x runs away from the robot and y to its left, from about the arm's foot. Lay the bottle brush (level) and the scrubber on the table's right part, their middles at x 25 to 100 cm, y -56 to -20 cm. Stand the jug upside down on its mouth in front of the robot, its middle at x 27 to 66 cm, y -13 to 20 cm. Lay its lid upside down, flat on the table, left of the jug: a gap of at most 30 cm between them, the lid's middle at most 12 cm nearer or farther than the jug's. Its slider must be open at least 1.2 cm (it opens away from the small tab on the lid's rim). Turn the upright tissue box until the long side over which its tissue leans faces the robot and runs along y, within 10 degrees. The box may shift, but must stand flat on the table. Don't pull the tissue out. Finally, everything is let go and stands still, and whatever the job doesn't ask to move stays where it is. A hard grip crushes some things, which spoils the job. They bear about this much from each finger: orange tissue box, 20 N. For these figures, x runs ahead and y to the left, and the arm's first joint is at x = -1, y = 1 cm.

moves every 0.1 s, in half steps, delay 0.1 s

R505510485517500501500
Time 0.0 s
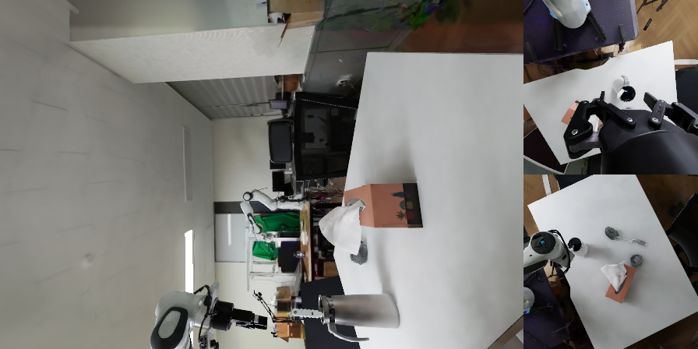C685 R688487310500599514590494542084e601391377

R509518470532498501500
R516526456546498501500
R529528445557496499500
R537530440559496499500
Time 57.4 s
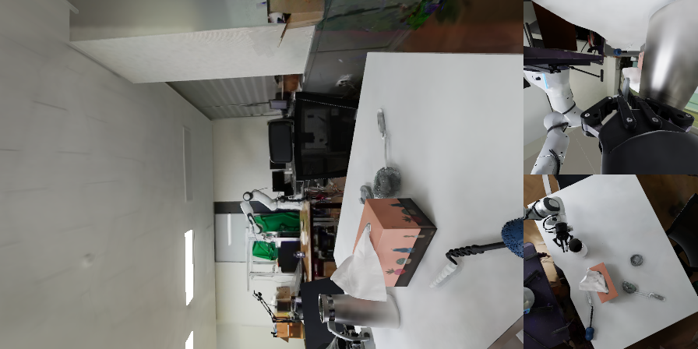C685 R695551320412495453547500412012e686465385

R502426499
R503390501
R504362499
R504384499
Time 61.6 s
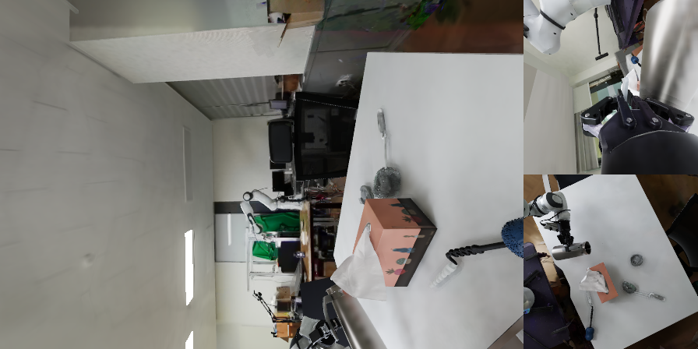C685 R696533311412498453516592465012e685447372

R495504496555498522490
R495506496555498522490
R498508497555498522490
R498510497555498522490
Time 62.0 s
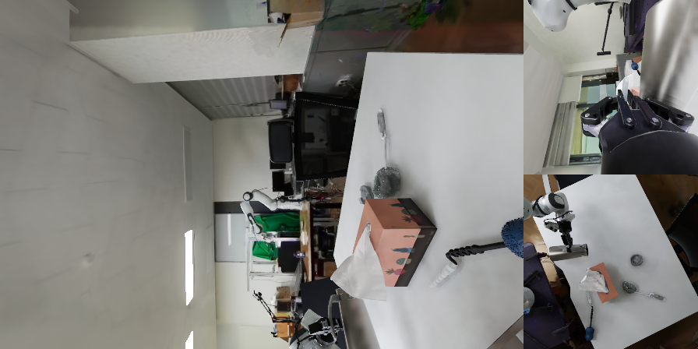C685 R696534309412498453503599490012e685446368

R498510494555498522490
R498512494556498520490
R501514494556498520490
R501518494556498520490
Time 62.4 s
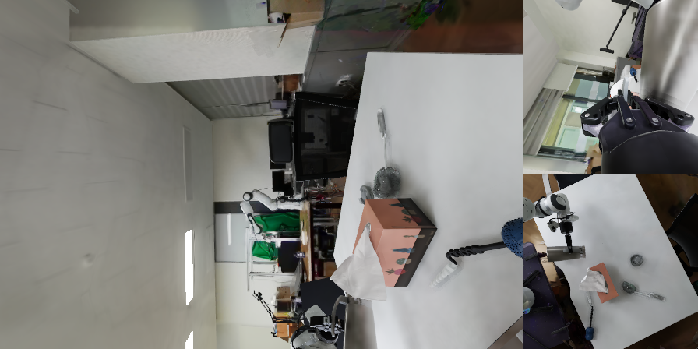C685 R695536308411499453491598516012e686447364

R501520494556498520490
R501524494556496520490
R501528494556496520490
R503534493556496520490
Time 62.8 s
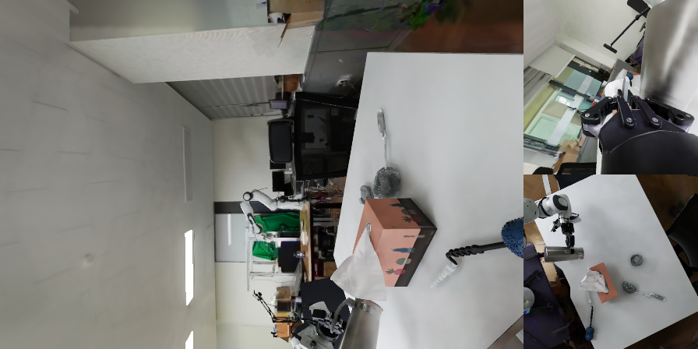C685 R695538306411501454479589541012e686447361

R503538493555496522490
R505542492555496522490
R505544492555496522490
R506548494558496522490
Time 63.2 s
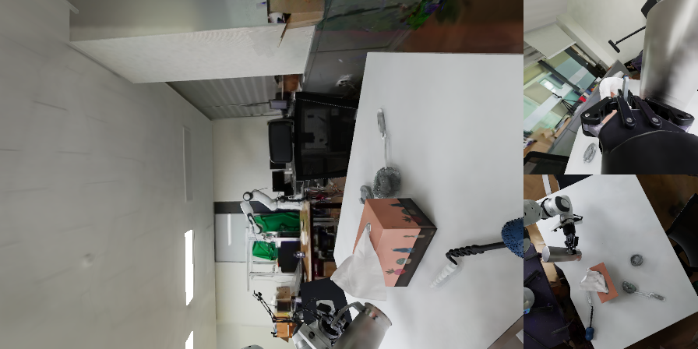C685 R695541304411502454469572562012e686448357

R506548494558494522490
R506548494558494522490
R505548497556494520490
R505548497555496522490
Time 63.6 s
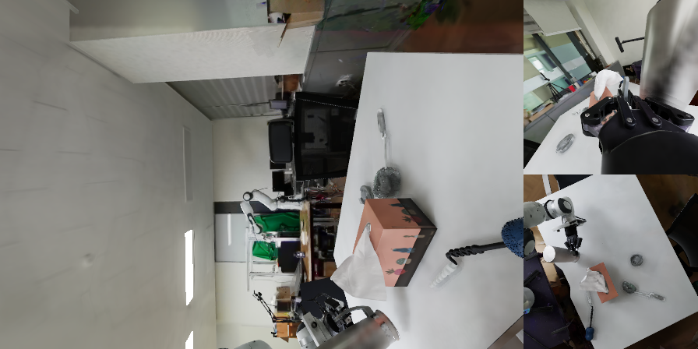C685 R694546302412503453461549578012e686451354

R505548497555496522490
R505550497551496519490
R506552498547496517490
R506554501537498512490
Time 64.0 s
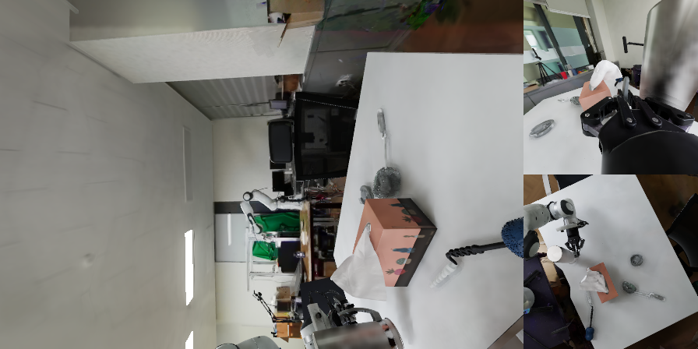C685 R694551300412504453456524586012e687455351

R507552503529498507490
R506546506522498505490
R507542507516498502490
R507536507513498501490
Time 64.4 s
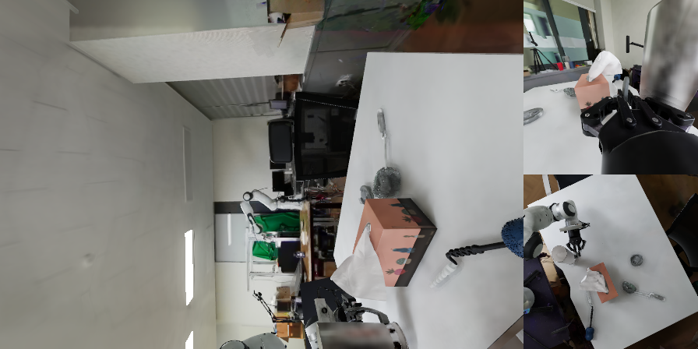C685 R694557299411505454455511589012e687460349

R508534509510496501490
R505534508509498499490
R505534508509498499490
R505530508509498499490
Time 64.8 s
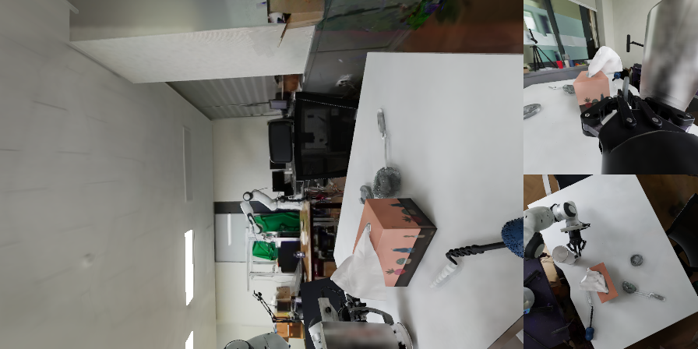C685 R694560299411505454455510589012e688463349

R505524508508498497490
R505518508508498497490
R505514508508498497518
R505512508508498497518
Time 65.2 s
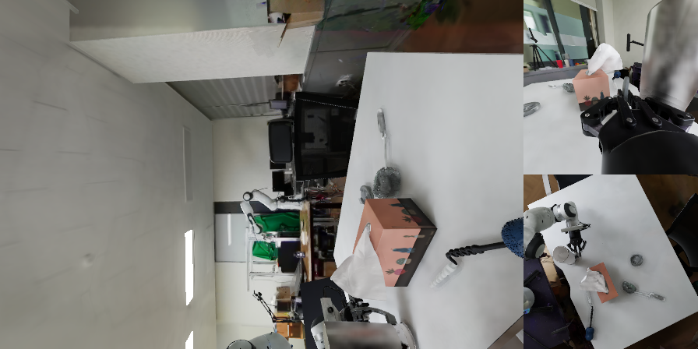C685 R694562299411505454455509589012e688464349

R505512508508498497518
R504512509506498498508
R502512506
R499510503
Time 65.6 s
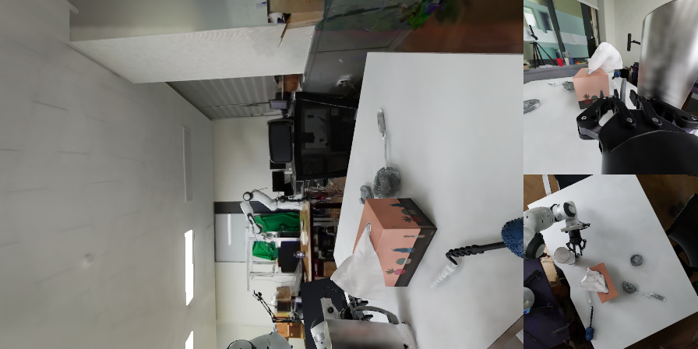C685 R695562300412506453454507588029e688464349

R498508501
R497506499
R497502499
hold
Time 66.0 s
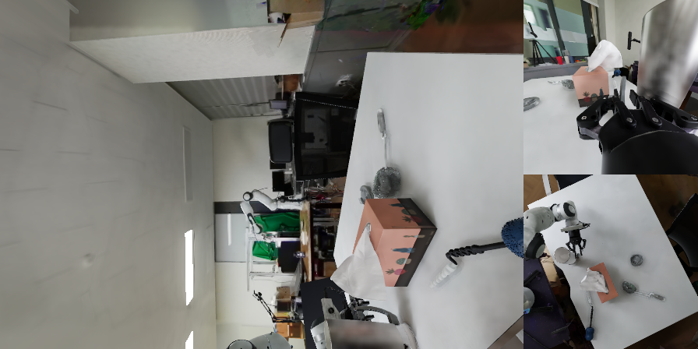C685 R695563300412507453454507588029e688464349

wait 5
R514500503
R532498508
R555496519
R577492531
R590492532500498500500
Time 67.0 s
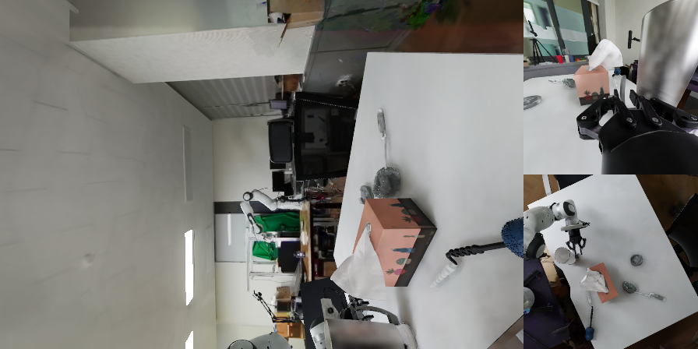C685 R698563301412509453454507588029e688465349

R594496530
R582504497505492497500
R570508464510486493500
R548510430515482490500
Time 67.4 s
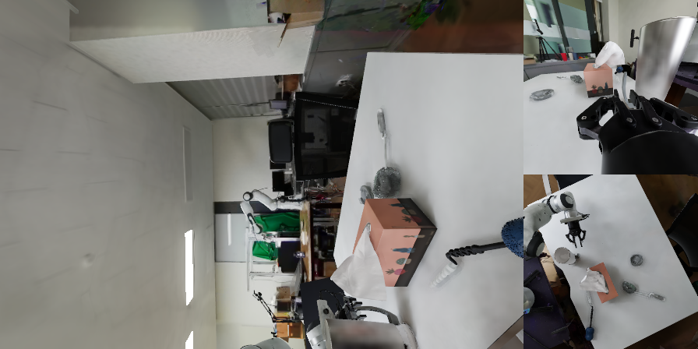C685 R710562303414512450450506587029e689471352

R533510412518482488500
R523506404520482487500
R512498401520480487500
R509492404523480487500
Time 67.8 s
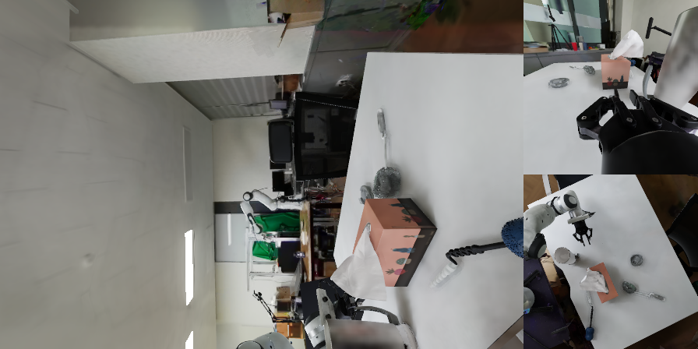C685 R717566291421522442441502581029e688469348

R505490409523478487500
R500486438516484492500
R498486439515484490500
R502490434515482490500
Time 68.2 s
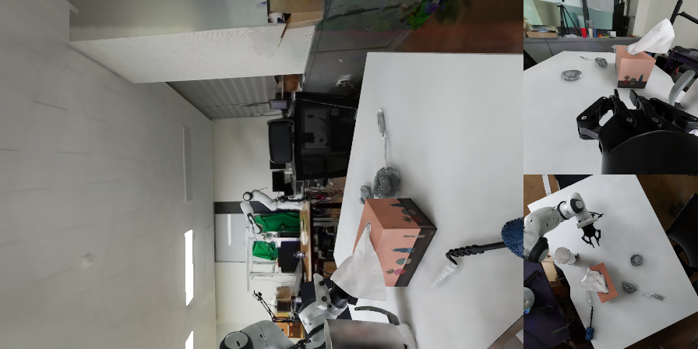C685 R719567277429533438434498575029e686461342

R507494419517478489500
R500492438513484491500
R498490432515486490494
R502492427517484489494
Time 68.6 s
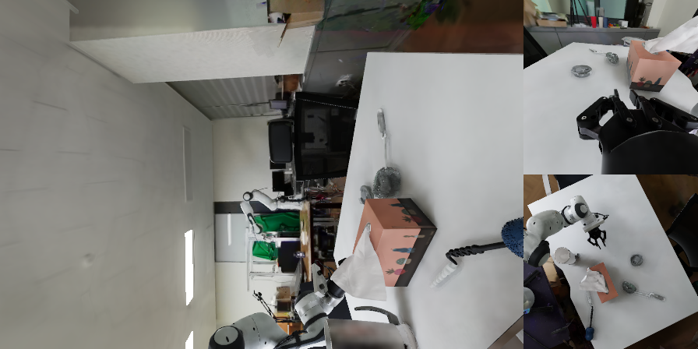C685 R720568266437542434427497568029e683455337

R506492415518480488494
R501490435513486491500
R501490432513486491500
R505492427515482490500
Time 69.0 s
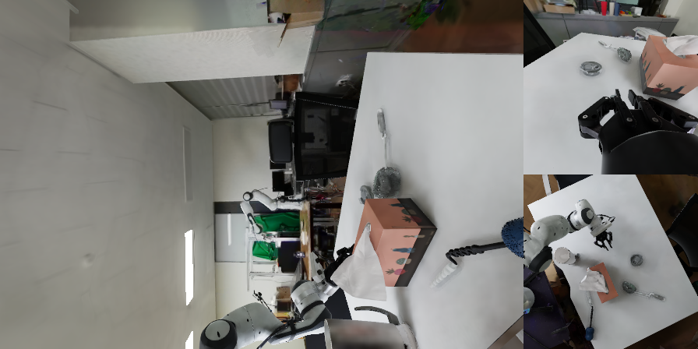C685 R722570255446551433421496561023e680450331

R510494417517478489500
R502490434513486491500
R502490430513486491493
R506490425514484488492
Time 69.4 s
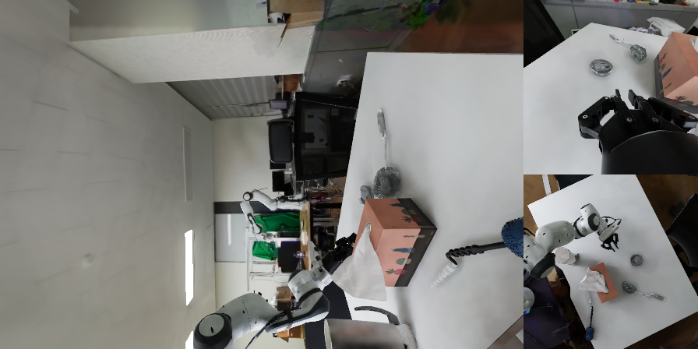C685 R723571244456559433415496552023e676448325

R510492420516482487493
R504490433512486490500
R502490437511488491485
R504490445507488493485
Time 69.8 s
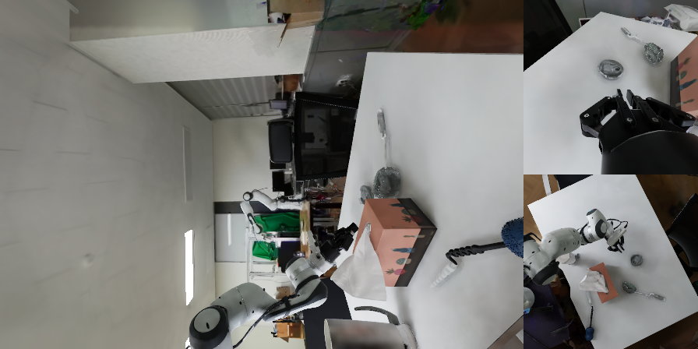C685 R725572233465567435410497544015e672446319

R509490451507490493486
R509488456506492494500
R510486457504494495500
R513486461502494496500
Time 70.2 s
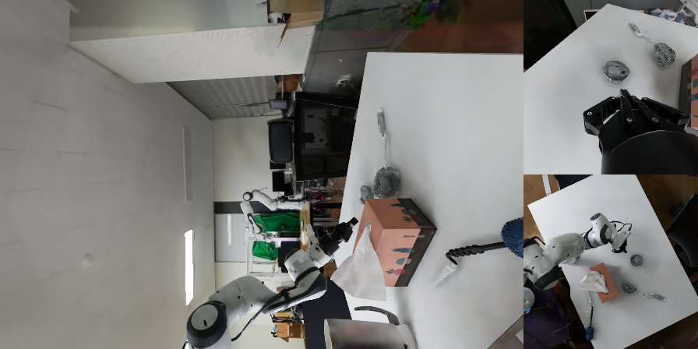C685 R725573228471572436408498539000e670446316

R514486462502496496500
R512488463502496496500
R512490463
R512492463502496496500
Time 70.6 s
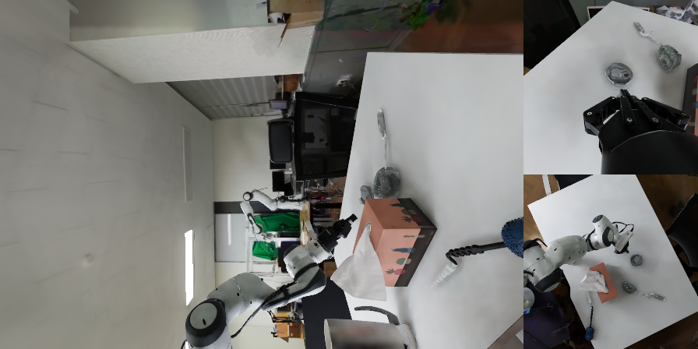C685 R725572225474573437407498536000e668446314

R512492471
R512494475
R510494479
R511494481
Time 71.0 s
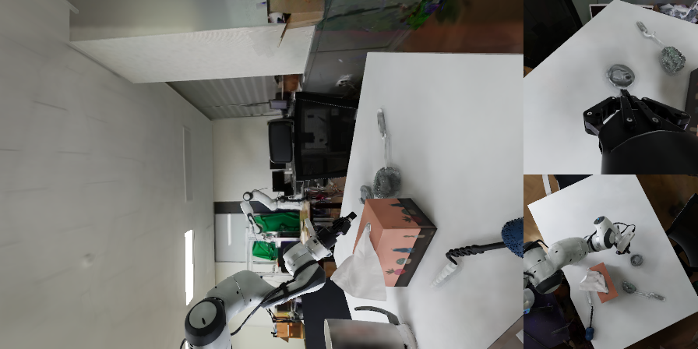C685 R725572223476575438406499534000e667446313

R512494482
R511494481
R508496483
R504500488
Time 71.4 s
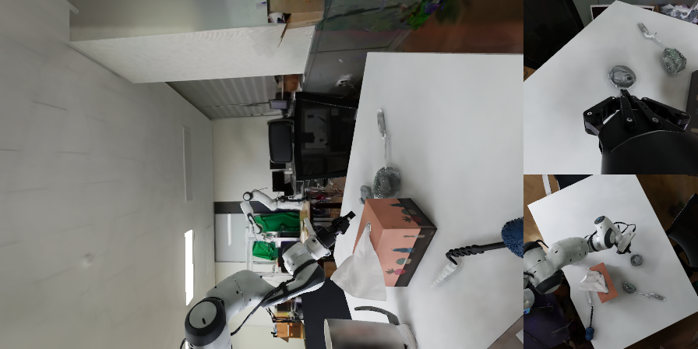C685 R726571222477574437406500534000e667446312

R501504494
R500506500
R499504503
hold
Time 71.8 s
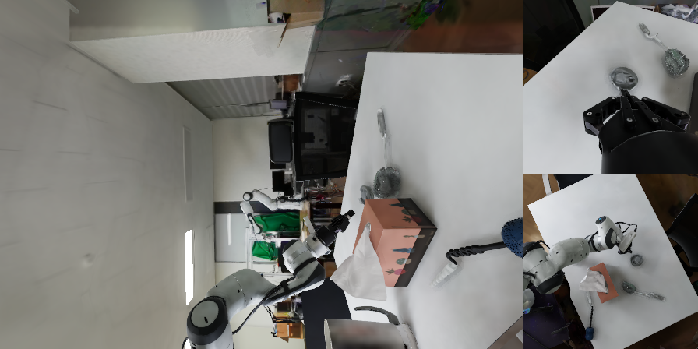C685 R727572220477574437406500534000e667447312

R497496502
R497496502
R497496502
R498496504
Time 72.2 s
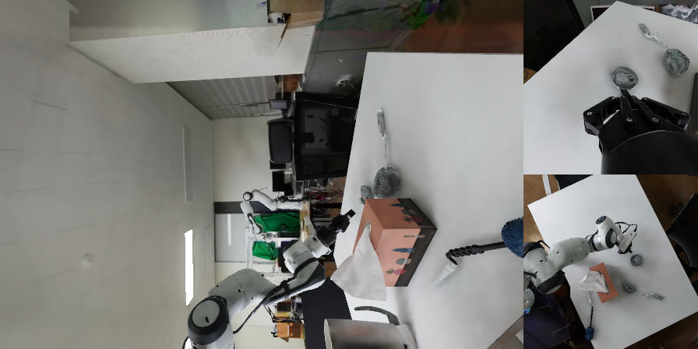C685 R727572220477574437406500534000e667448312

R499496503
R499496503
R499496503
R491504475
R482512447
R478516433
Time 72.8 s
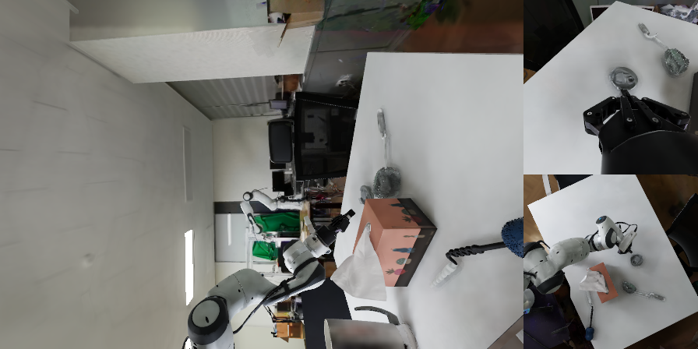C685 R726572219476574437406499535000e667448311

R477526424
R482534428
R491536439
R502532456
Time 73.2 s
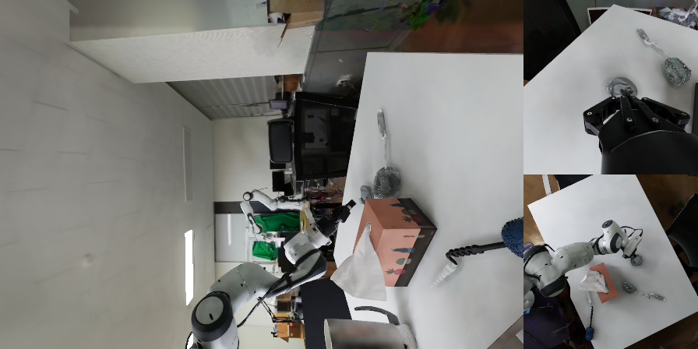C685 R721573210474574438407498536000e665452308

R506530465
R507528471
R506526472
R506526472
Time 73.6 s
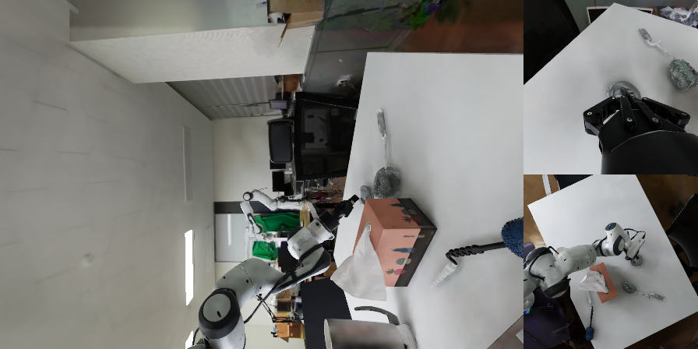C685 R720575206474574438407498536000e664456306

R505522478
R507524481
R507526486
R507530488
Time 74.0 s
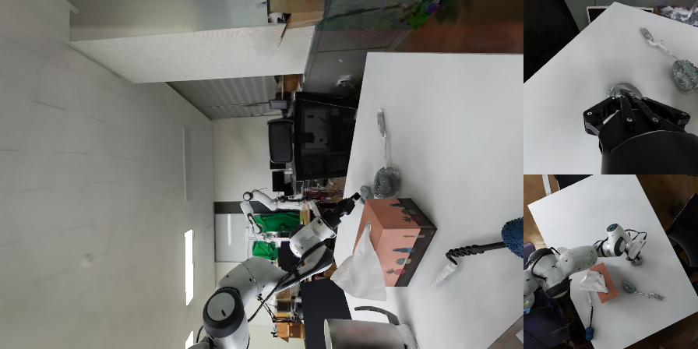C685 R720577204474574438407498536000e664459305

R507528488
R507522488
R507516488
R508512490
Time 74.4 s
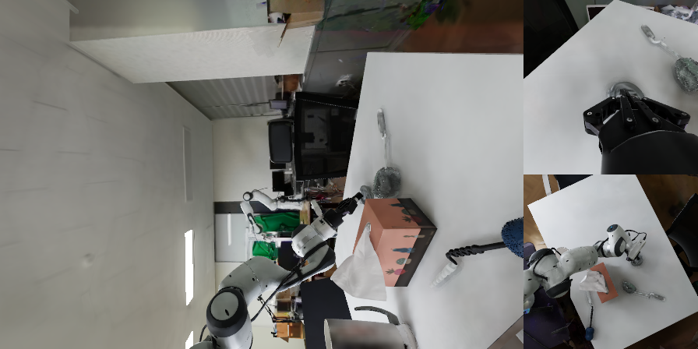C685 R720579203474574438407498536000e664461305

R506512491
R505512492
R502512496
R503512501
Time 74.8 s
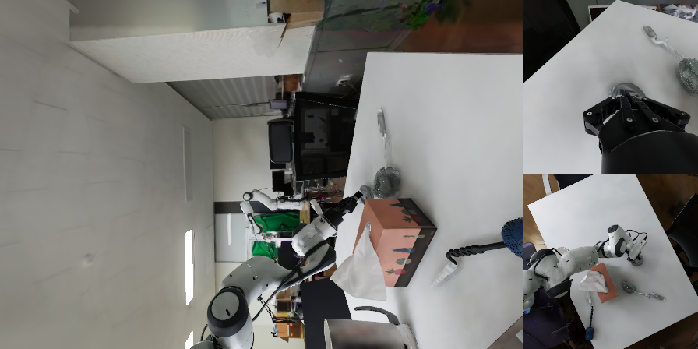C685 R721579202476574437406499535000e664462304

R501512504
R501512504
R499512506
R499512506
R499512506
R499512506
R499512506
R499512506
R493512512
R488512518
R482514524
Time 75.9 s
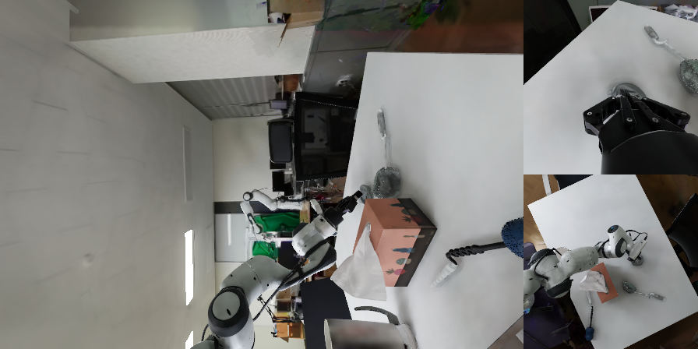C685 R721580201477574437406500535000e664462304

R476514530
R470512539
R465512545
R457512552
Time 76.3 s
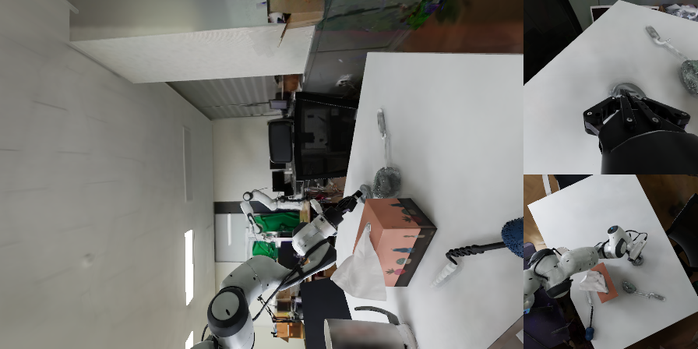C685 R721580201478574437406501534000e664462304

R452512555
R448512560
R448512560
R448512560
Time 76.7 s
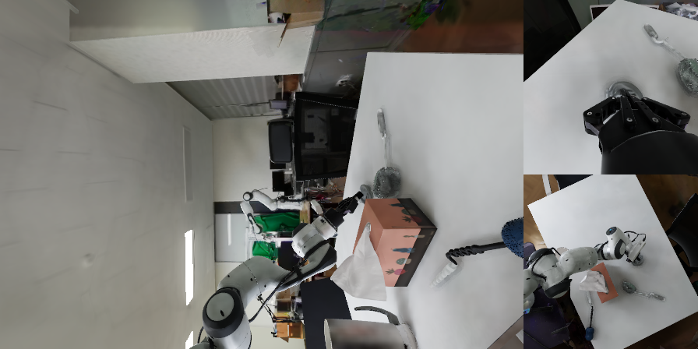C685 R719580203478574437406501533000e664459305

R448512560
R455486556
R461462550
R469440547498504504500
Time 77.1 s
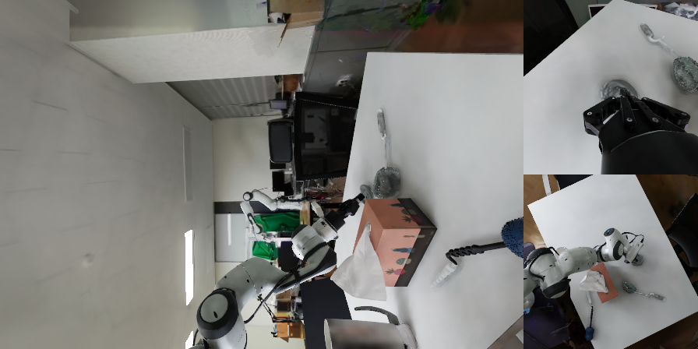C685 R716580206478575437406500534000e664455306

R477420541495504503500
R491424542483504507500
R499434546471504510500
R503456553458504516500
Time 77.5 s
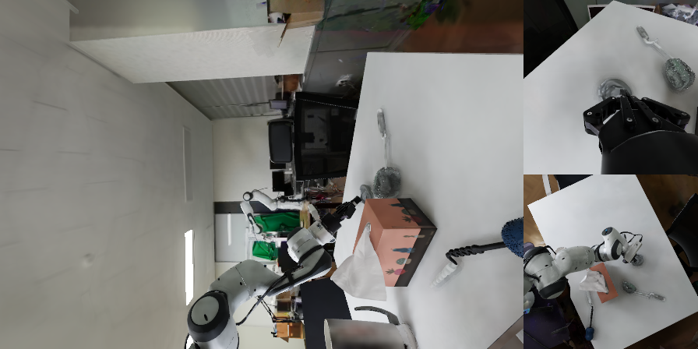C685 R716575209477574437406500534000e665450308

R510474556450504518500
R514488551448502520514
R517496541449500517505
R512492518459498510500
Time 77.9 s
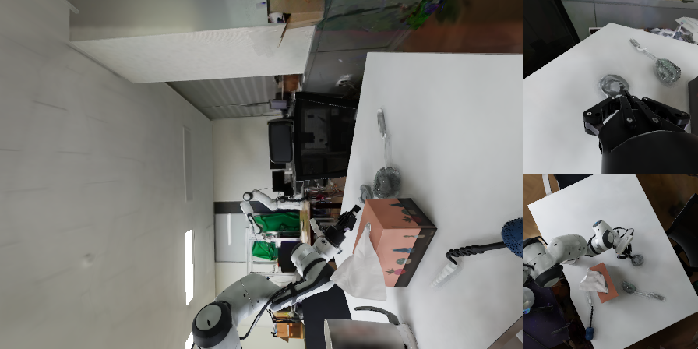C685 R718575218470559425407497536007e672452317

R510494501470498505540
R507494486477498501540
R504492481482498498540
R505492482482498498540
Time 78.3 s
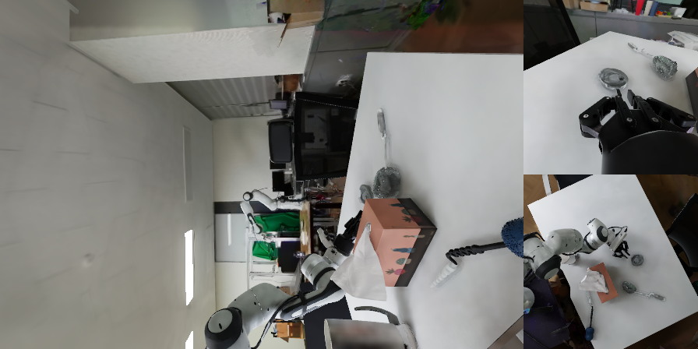C685 R719580222467551420407496536024e677459322

R506490487483498499540
R508488490484498498540
R509486492484498498532
R510486493484498498520
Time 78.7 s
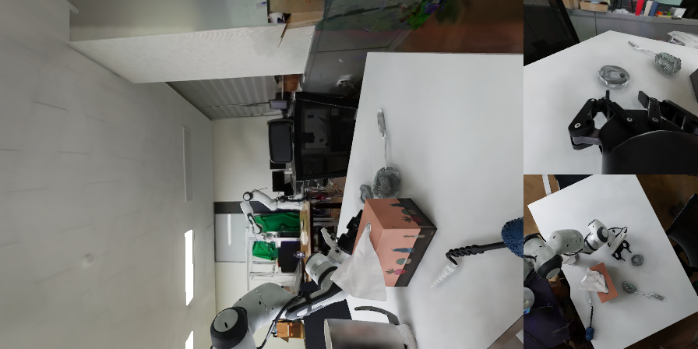C685 R719583221467550420407496536070e678462322

R508484495483498499508
R508480495484498498500
R507474493484498498500
R507470493484498498500
